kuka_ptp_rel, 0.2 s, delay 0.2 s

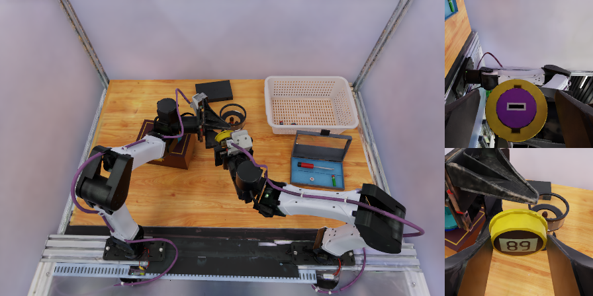R joints 67 80 45 36 49 -1, 276 6 258, 95 30 0, 30 -95 0, 58. L joints -20 99 55 40 65 -87, 311 10 252, 8 -100 -3, 2 -3 100, 84. Camera -167 0 976, 50 3 -86, 2 -100 -2

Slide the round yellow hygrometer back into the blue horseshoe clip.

R: PTP_REL {A1 0.08, A2 -0.01, A3 -0.01, A4 0.01, A5 -0.16, A6 0.00}
R: GRIP(17.1)
L: GRIP(84.5)
